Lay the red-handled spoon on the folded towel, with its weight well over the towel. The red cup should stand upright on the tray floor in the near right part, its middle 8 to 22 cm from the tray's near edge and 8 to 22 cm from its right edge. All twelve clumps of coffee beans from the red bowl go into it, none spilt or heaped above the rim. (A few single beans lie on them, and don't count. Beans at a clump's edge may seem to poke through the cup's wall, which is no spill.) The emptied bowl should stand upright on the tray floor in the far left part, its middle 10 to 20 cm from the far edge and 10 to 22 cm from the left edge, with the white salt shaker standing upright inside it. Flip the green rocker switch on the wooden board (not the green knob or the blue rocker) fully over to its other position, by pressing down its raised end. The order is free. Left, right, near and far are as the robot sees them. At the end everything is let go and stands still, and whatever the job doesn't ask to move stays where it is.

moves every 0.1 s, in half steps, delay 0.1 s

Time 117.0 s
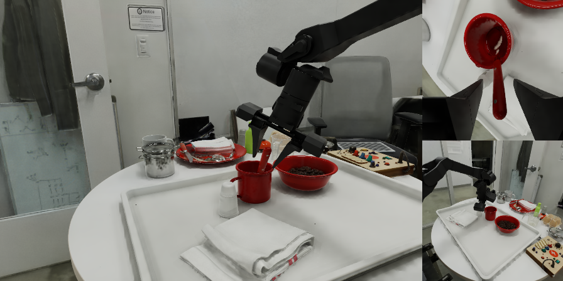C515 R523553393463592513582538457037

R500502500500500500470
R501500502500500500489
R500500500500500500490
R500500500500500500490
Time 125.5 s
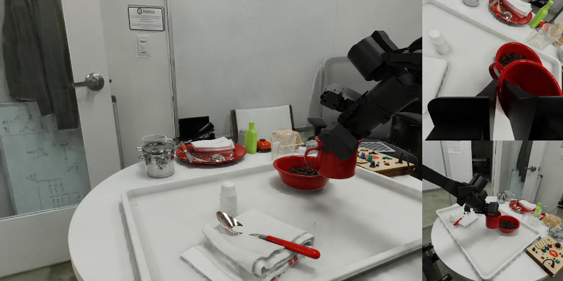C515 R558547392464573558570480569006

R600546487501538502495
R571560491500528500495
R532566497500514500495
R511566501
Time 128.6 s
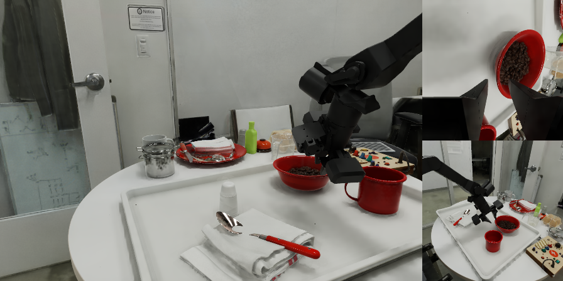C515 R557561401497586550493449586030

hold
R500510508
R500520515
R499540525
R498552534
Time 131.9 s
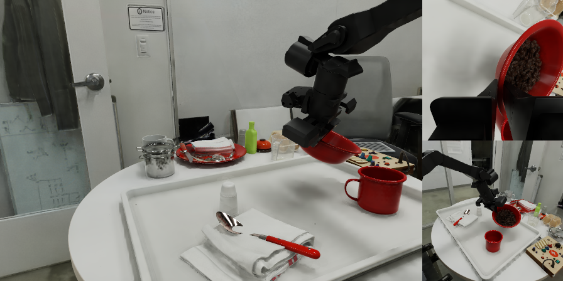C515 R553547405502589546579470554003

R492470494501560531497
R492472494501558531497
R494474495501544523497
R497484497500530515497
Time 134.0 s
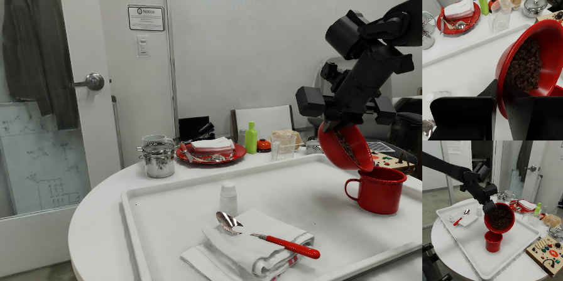C515 R557538399482576562598516509003

R511488488513500517497
R514488490511500517497
R514486490513500517497
R513486488513498515497
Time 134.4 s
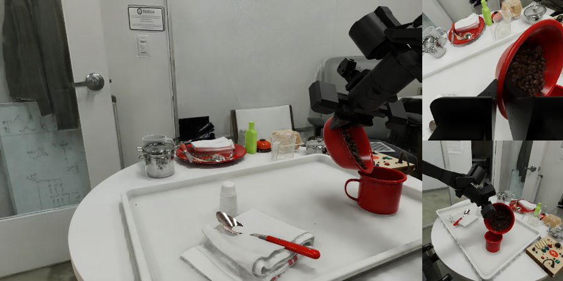C515 R560536397474568568596527511003

R515488487513500517497
R513486488513500517497
R514490485513498517497
R515490487513498517497
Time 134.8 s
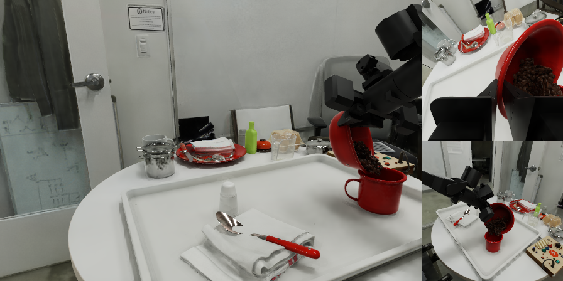C515 R563533395467558574592536513003

R515492487513500517497
R515492487513500515497
R516492485513500517497
R516492485513498517497
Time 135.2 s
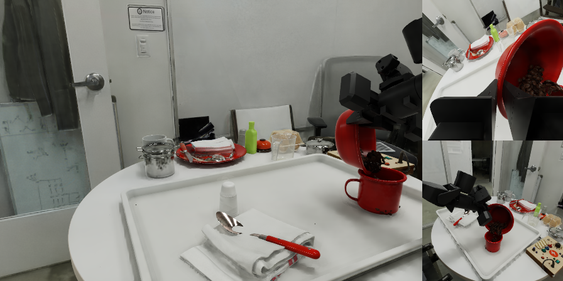C515 R566532392461547579588545517003

R516494485513498517497
R517494487513500515497
R516496485511500516497
R516496485513498517497
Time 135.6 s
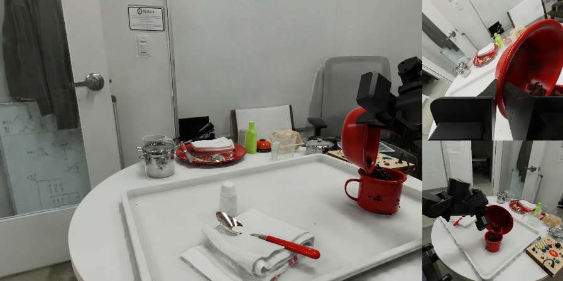C515 R570531390456535583582553521003

R514498485513498517497
R511498488510498512497
R508498493507500508497
R505498496
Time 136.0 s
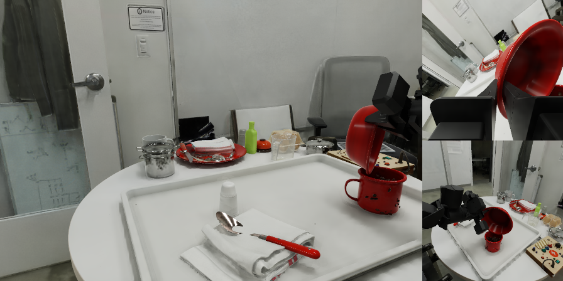C515 R573530387453524585577559526003

hold
hold
hold
hold
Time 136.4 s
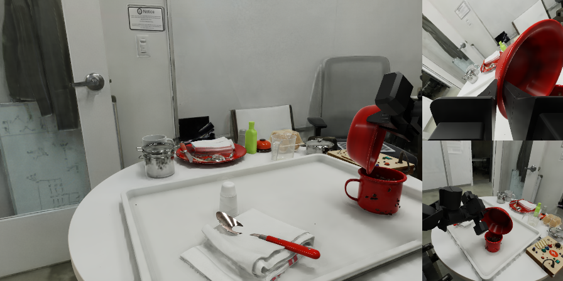C515 R573530387453523585576560526003

R490498507494500493497
R483498513486500489497
R465492529476500476497
R453492537469500465497
R438490537471494452497
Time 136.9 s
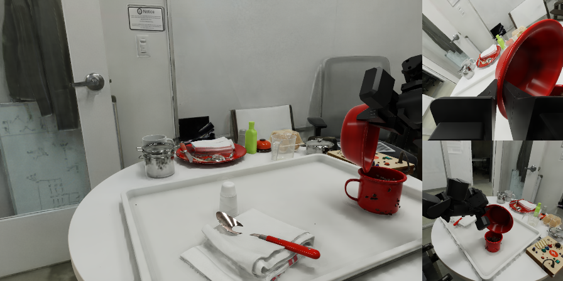C515 R568529391456538581582553520003

R431498529478486446497
R416508513490468438497
R402518500498450432497
R385528486510432430497
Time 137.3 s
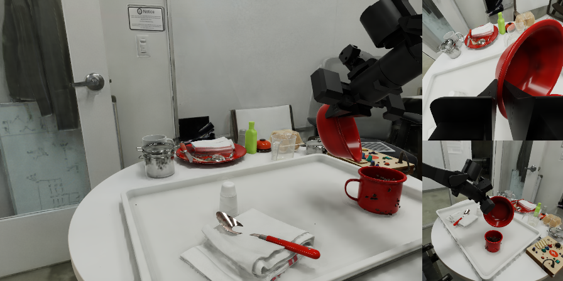C515 R553530395464563569593520530003

R379532478519420430497
R376534475521416431497
R373534473522416433497
R376534475523416437497
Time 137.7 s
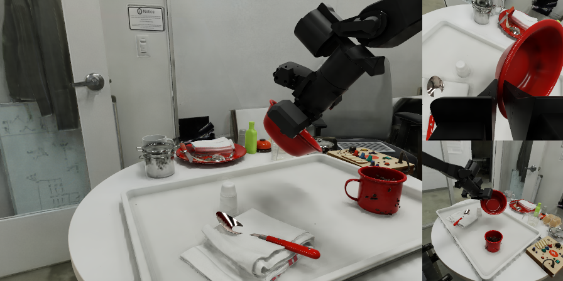C515 R529537390462574555561476575003

R377536474523414439497
R379542473524412441497
R382548475527412442497
R391556478524418447497
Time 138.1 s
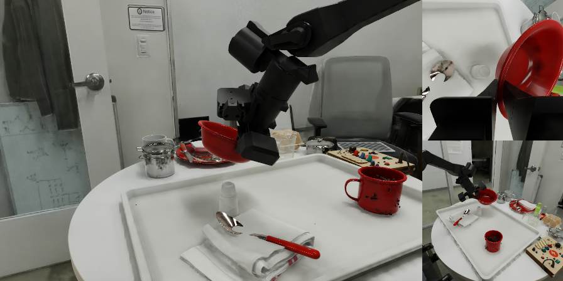C515 R505545384463582543492451587003

R403560481519426453497
R434568488509450466497
R461574495501472477497
R484570501497490489497
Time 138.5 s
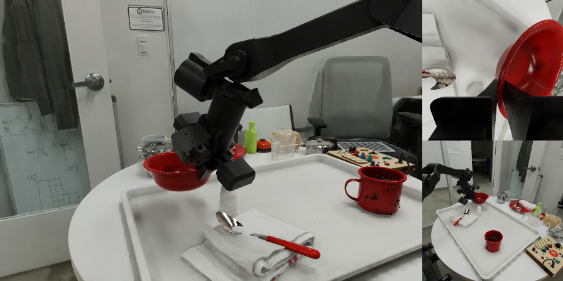C515 R489559381469588536442453567003

R490560503496496493497
R497542503
R499528502
R500512500500500500527
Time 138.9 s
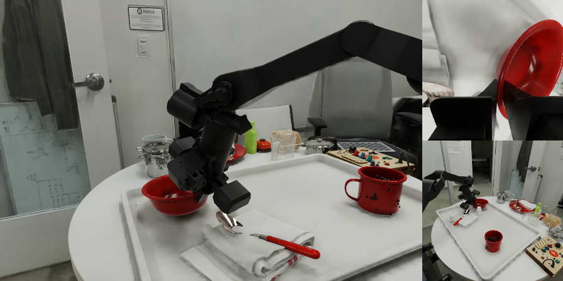C515 R488570381473591533438458566003

R500506500500500500527
R500502500498500501522
hold
hold
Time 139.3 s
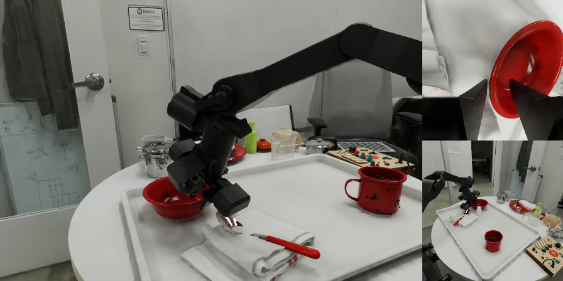C515 R488570381473590533438457566031

hold
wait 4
R503490497
R506482492
R512456486496508507500
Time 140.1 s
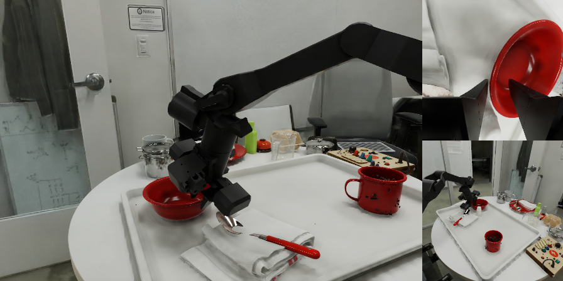C515 R488570381473591532438458567030

R517434480491516513500
R521412481476534532500
R523406485464550546500
R545442505455564551513
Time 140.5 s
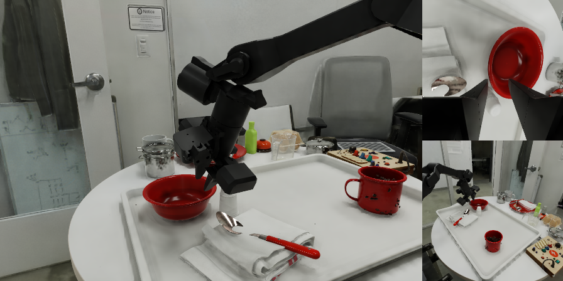C515 R491556377465589528457458580030

R564478518453568552513
R584518531452570550522
R593534539452568548513
R571528529465550536514
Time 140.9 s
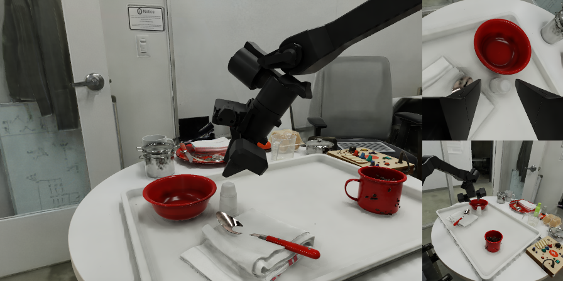C515 R506553382446581523520486597061

R550518521476534524500
R521506506489514512500
R506502500495504504500
hold
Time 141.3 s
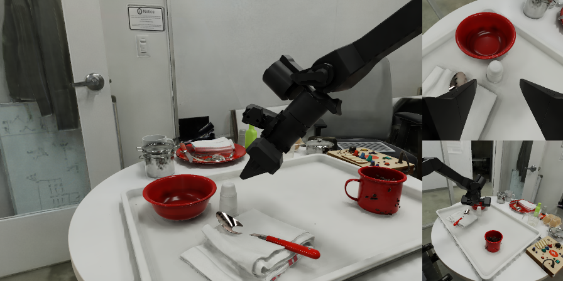C515 R513556385441577524537499593062

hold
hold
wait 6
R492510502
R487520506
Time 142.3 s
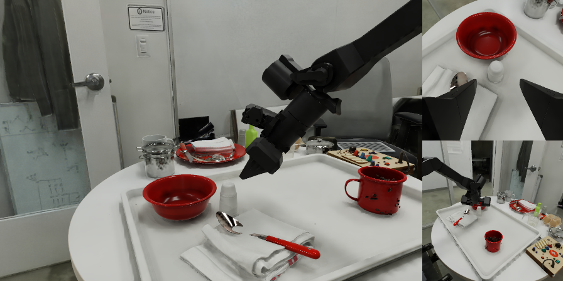C515 R512556385441577524537499593062

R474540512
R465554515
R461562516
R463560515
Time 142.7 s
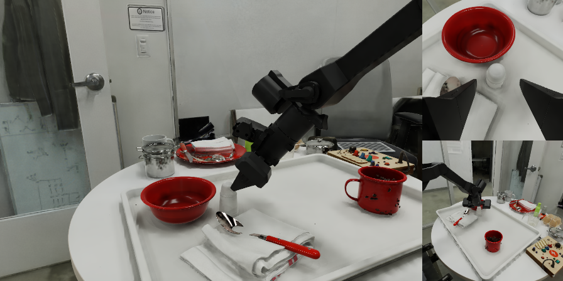C515 R507564387441578524536499593062

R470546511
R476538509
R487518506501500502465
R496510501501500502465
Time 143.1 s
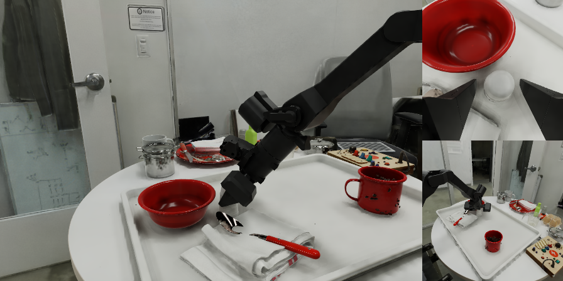C515 R502573389441578524536499593056

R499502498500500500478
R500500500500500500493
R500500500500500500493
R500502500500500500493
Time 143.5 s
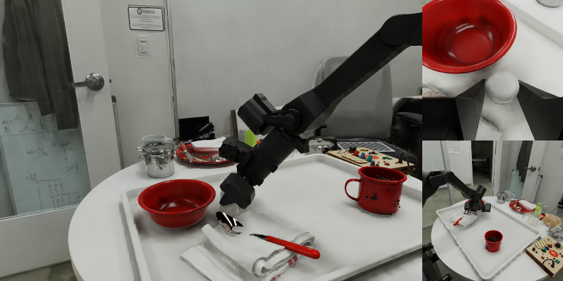C515 R501573389441577524536499593036

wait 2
R502494499
R502484499
R513458494
R525432493
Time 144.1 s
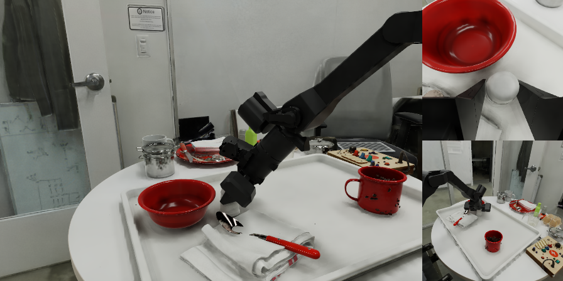C515 R502572389441577524536499593036

R521420492500502500490
R510424491499504498490
R466440489499510498490
R428454488498514501504
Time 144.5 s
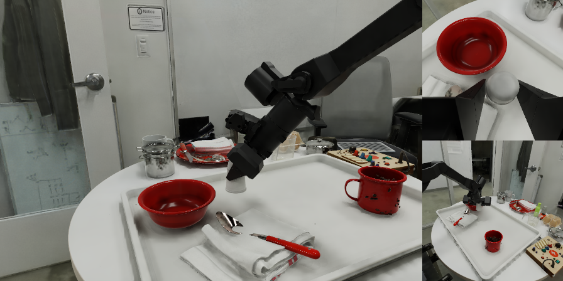C515 R504557388442578525538499592036

R401476490499518502500
R395494492499520502490
R402514494501520502490
R413530497501520502490
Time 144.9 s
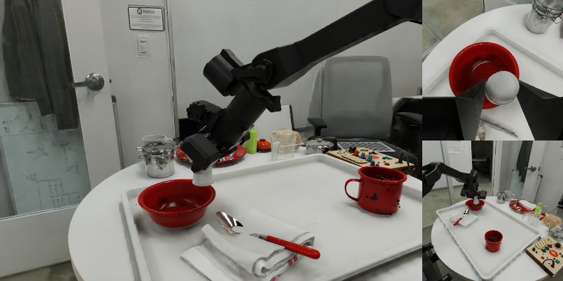C515 R485554386446578532549499587036

R442552501501512502504
R466566504
R486568508500502500490
R492562507
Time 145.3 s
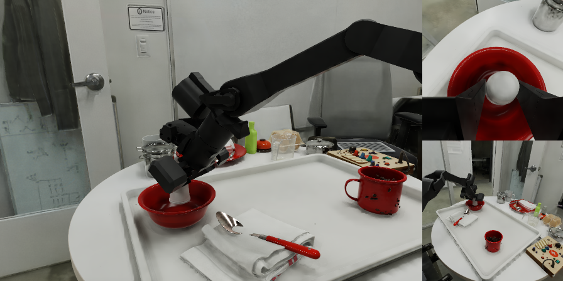C515 R475566386448577536556498583036

R494544502
R499530502501500502504
R498514501
R500504500500500500490
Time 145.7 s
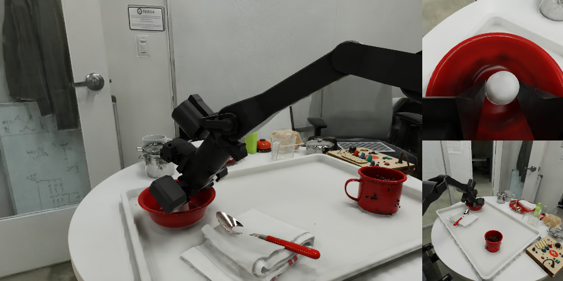C515 R474572387448577537556498583036

hold
hold
R498500501498500501504
hold
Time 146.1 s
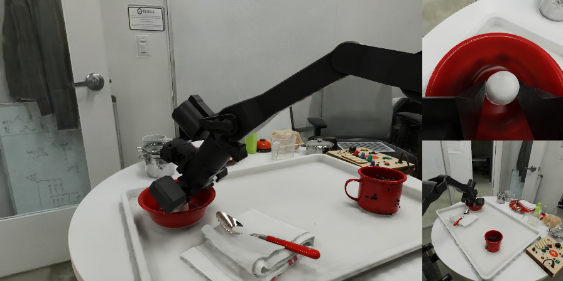C515 R474573387448577537556498583036

R500500500500500500490
hold
hold
R499502498500500500504
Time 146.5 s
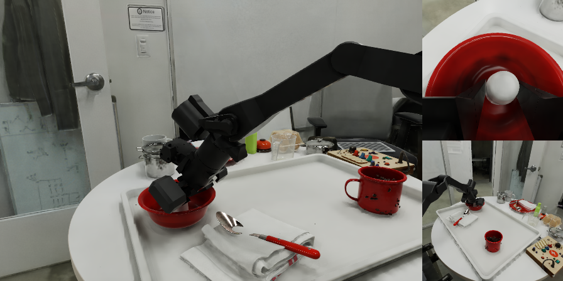C515 R474573387448577537556499583036

hold
R499502498500500500509
hold
R499500498500500500514
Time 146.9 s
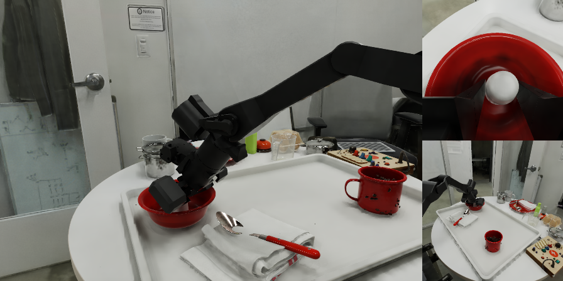C515 R474573387448577537556498583037

R500500500500500500512
R505488496500500500516
R511474495500500500506
R519452488500500500505
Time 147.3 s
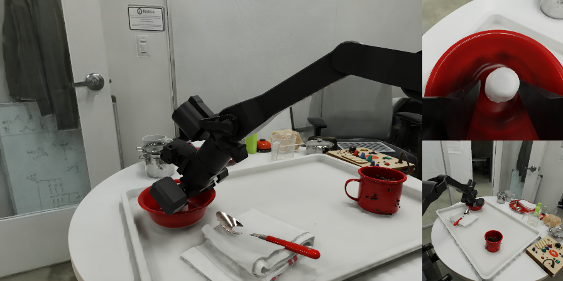C515 R475572386448577536556498583055

R525436484
R532436482495504504500
R535442485489508505500
R552468505467530516492
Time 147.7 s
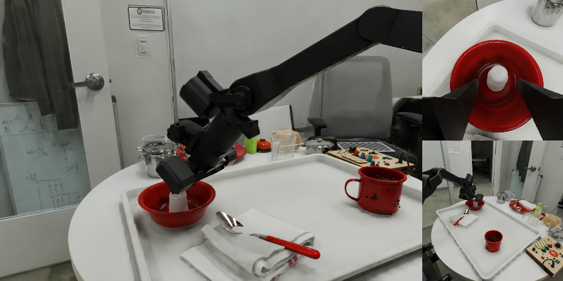C515 R480561383448578536557501582058

R564490518449548524492
R570516525435558526484
R568528526433560526490
R549524517447548520488
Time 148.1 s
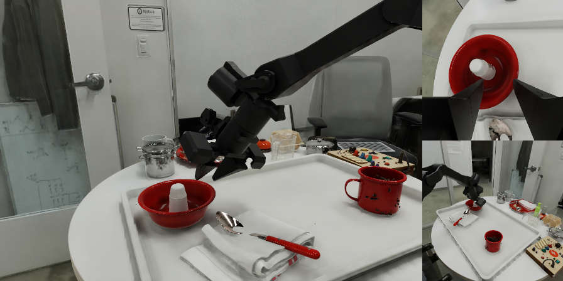C515 R493560387447581526578535552035

R533518511464534513500
R512504505485514506495
R502500501495504504505
hold
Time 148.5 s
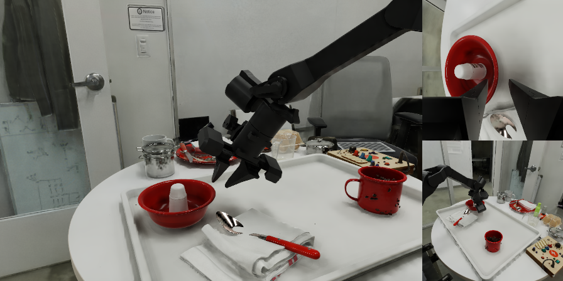C515 R499563389446582519583549525030

hold
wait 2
R495506504
R489518503
R477532507
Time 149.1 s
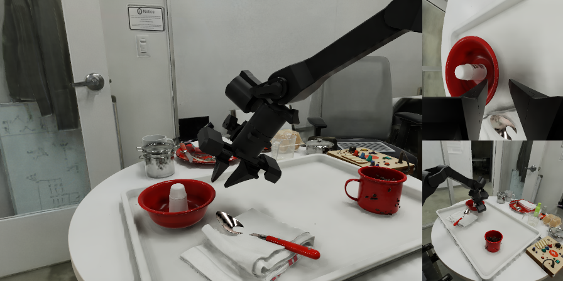C515 R498564389446582519583550525030

R469544507
R471538509
R479528506
R489514505500500500470
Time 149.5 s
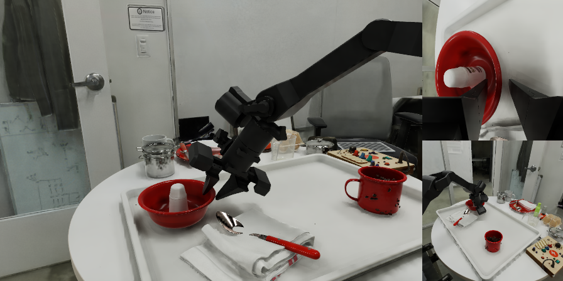C515 R493571390446582519583549526030

R495506504500500500470
R499500502500500500485
hold
hold
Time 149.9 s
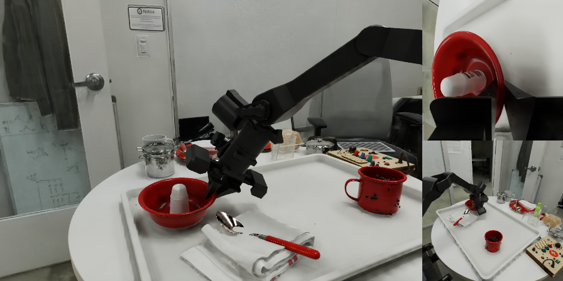C515 R492572390445582519583549526004

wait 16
R502496501
R503492503
R515490514
R523486522
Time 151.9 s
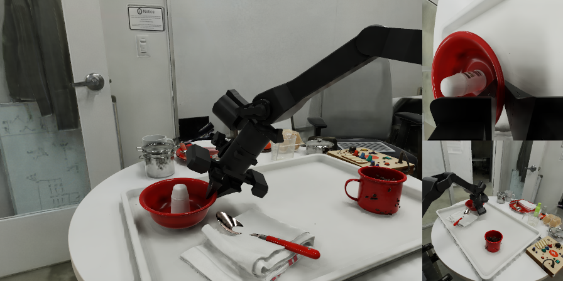C515 R492572391446582518583549525004

R531490533
R531494535
R523502527
R513512517
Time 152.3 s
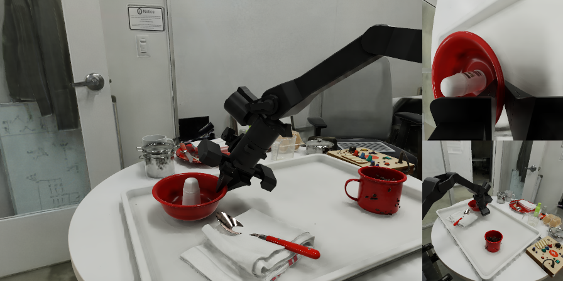C515 R498571397446582519583549525004

R504508505
hold
hold
hold
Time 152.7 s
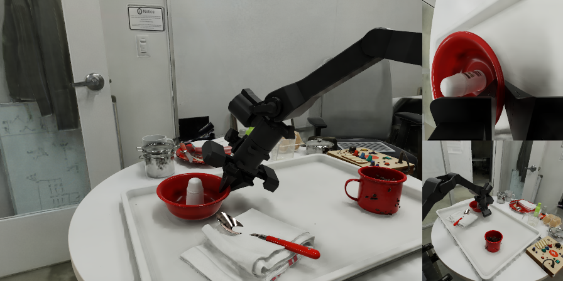C515 R499572398445582519583550525004

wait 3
R500502500502500499514
R501500502502500499505
R500502500500500500514
hold
R502496499500500500520
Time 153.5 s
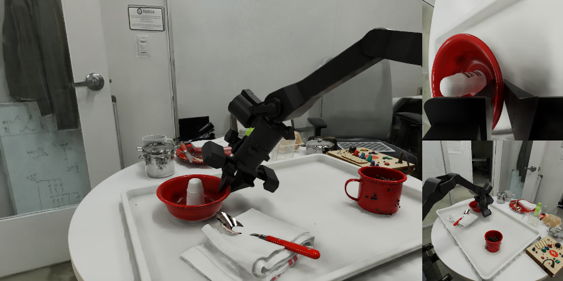C515 R499573398446582519583549525015

R504494499500500500509
R519472494500500500507
R532450488
R540426486
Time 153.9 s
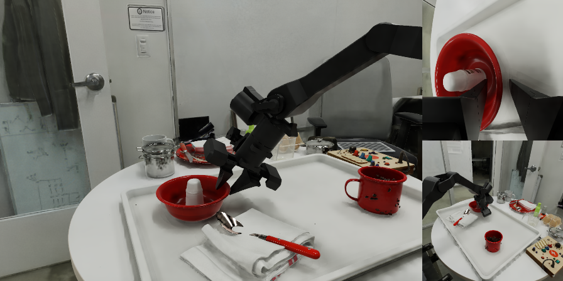C515 R502570397446582519583549525031

R540412486
R539402484
R537396485
R528420488
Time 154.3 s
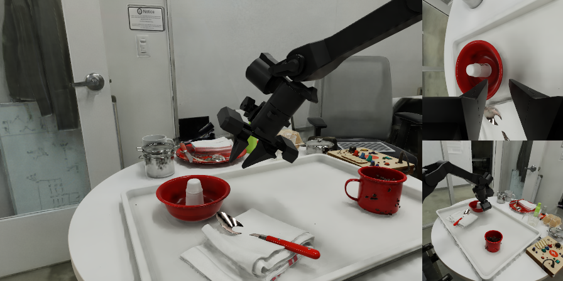C515 R509552394446582519583550525030

R519446494
R510476497
R502492499
hold
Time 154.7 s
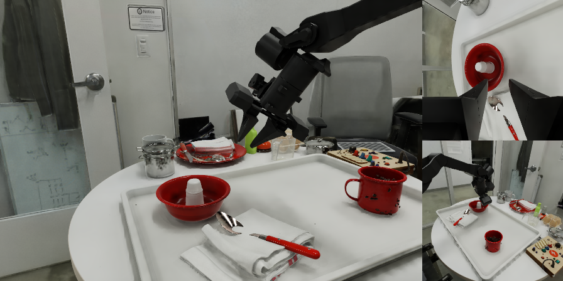C515 R513542393445582519583550525030

hold
hold
hold
hold
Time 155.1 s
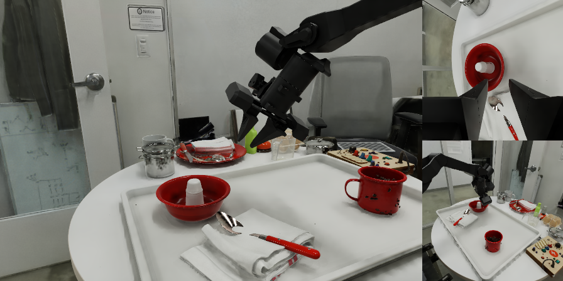C515 R513542393445582519583550525030

hold
hold
hold
hold
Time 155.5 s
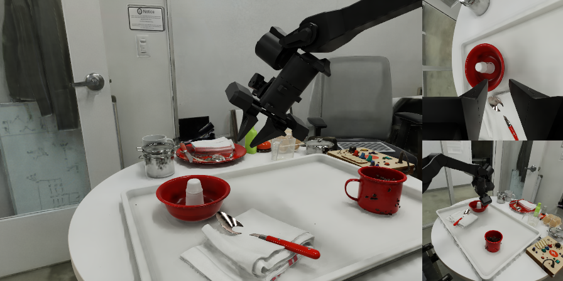C515 R512542393445582519583550525030

hold
hold
hold
hold
